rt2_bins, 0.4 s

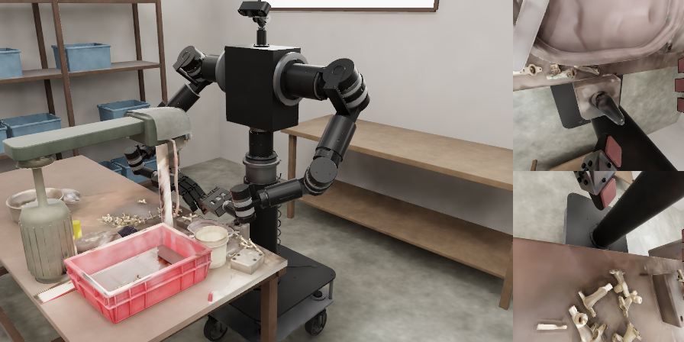R 298 -248 53, -87 47 -16, 49 72 -49, 117, tips -38 84 167, 64 209 226, 62 236 200, 60 254 168. L 298 81 84, -96 -27 -4, -23 74 63, 117, tips -32 -92 165, 51 -216 211, 45 -242 185, 44 -261 153. Base. Camera 1498 1410 924, -67 -66 -34, -70 71 0

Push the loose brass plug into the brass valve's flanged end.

0 136 126 129 128 130 136 0 128 128 128 128 128 128 128 128 128 128 128 128 127 126 124 125 122 128 10 128 128 128 128 128 128 128 128 128 128 128 128 128 128 128
